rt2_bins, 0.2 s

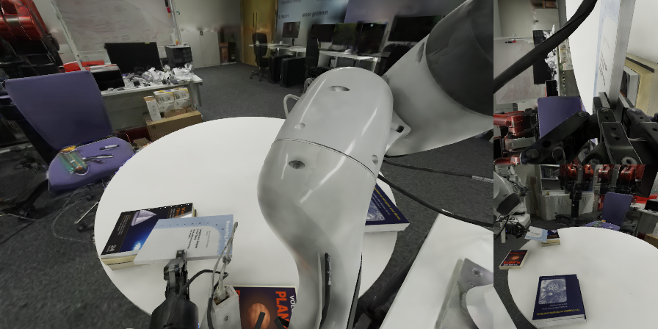R 499 440 147, 87 -43 -23, -19 14 -97, 11. Camera 228 464 562, 63 -50 -60, -64 -77 -3

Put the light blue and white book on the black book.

0 165 139 126 127 127 135 255
